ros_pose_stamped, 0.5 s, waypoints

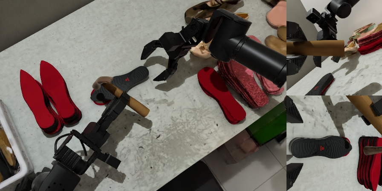R 523 -187 61, 5 65 -76, 100 0 7, 86. L 452 -49 152, 46 -89 -8, 40 29 -87, 31. Camera 211 13 958, 25 -14 -96, -49 -87 0
right_pose: {position: {x: 0.5234, y: -0.1872, z: 0.0613}, orientation: {x: -0.654, y: -0.672, z: -0.269, w: 0.220}}
right_gripper: {position: 0.0860}
left_pose: {position: {x: 0.4515, y: -0.0485, z: 0.1519}, orientation: {x: 0.012, y: 0.735, z: -0.597, w: 0.321}}
left_gripper: {position: 0.0306}

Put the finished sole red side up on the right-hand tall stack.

right_pose: {position: {x: 0.5359, y: -0.1896, z: 0.0553}, orientation: {x: -0.674, y: -0.656, z: -0.245, w: 0.237}}
right_gripper: {position: 0.0862}
left_pose: {position: {x: 0.4642, y: -0.0465, z: 0.1499}, orientation: {x: 0.011, y: 0.733, z: -0.592, w: 0.335}}
left_gripper: {position: 0.0000}
